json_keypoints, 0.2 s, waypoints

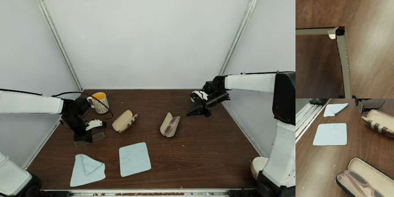R 308 -194 157, -23 85 -48, 97 25 -2, 0. L 248 305 27, -4 -18 -98, -90 -41 11, 4. Camera -87 6 580, 77 0 -63, -1 -100 0
{"right": {"points": [335.2, -295.9, 214.6, 298.0, -196.6, 157.4, 317.4, -191.6, 157.0]}, "left": {"points": [252.5, 326.9, 144.9, 237.2, 300.1, 28.4, 258.8, 310.0, 25.7]}}

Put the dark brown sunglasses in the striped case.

{"right": {"points": [334.4, -295.5, 215.6, 296.8, -196.4, 158.3, 316.7, -191.3, 157.9]}, "left": {"points": [250.7, 320.2, 217.6, 240.8, 289.5, 101.6, 259.8, 295.6, 100.1]}}
